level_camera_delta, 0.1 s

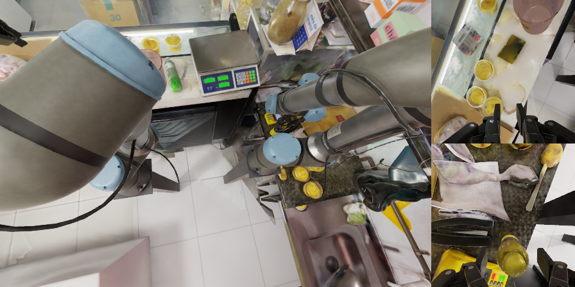R 447 799 376, 9 97 -22, -83 -5 -56, 72. L -565 397 445, 1 95 32, 57 26 -78, 25. Camera 751, 7 95 31, 100 -8 0

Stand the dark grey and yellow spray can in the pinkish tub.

R500500500500500500496 L500500500500500500499
